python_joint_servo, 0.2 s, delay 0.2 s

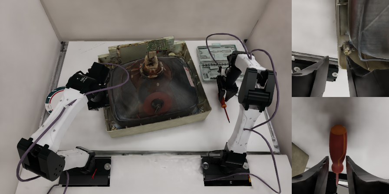R joints -10 124 93 -69 -7 -11, 331 -347 38, -19 14 -97, 0 -99 -14, 29. L joints -22 71 70 -72 -11 -31, 213 233 187, 32 7 -94, 19 -98 -1, 34. Camera -172 37 964, 48 1 -87, 0 -100 -1
right.servo_j([-0.169, 2.166, 1.624, -1.196, -0.117, -0.193])
right.gripper.move(0.029)
left.servo_j([-0.383, 1.233, 1.214, -1.253, -0.193, -0.543])
left.gripper.move(0.034)

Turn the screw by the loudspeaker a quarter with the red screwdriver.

right.servo_j([-0.175, 2.166, 1.609, -1.121, -0.152, -0.213])
right.gripper.move(0.000)
left.servo_j([-0.384, 1.239, 1.215, -1.250, -0.192, -0.546])
left.gripper.move(0.035)
